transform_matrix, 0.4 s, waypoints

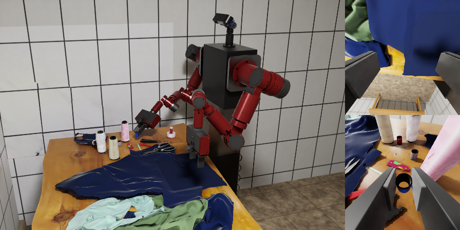R 493 -195 70, 74 36 -56, 44 -90 0, 21. L 379 438 162, 1 0 -100, 1 -100 0, 78. Camera 945 1678 875, -32 -88 -34, -94 34 0
right matrix: 0.509 0.437 0.742 0.493 0.245 -0.899 0.362 -0.195 0.825 -0.002 -0.565 0.070; gripper: 0.021
left matrix: 1.000 0.011 0.012 0.379 0.011 -1.000 -0.003 0.438 0.012 0.003 -1.000 0.162; gripper: 0.078

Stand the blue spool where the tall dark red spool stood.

right matrix: 0.517 0.418 0.747 0.489 0.239 -0.909 0.343 -0.229 0.822 0.001 -0.570 0.038; gripper: 0.016
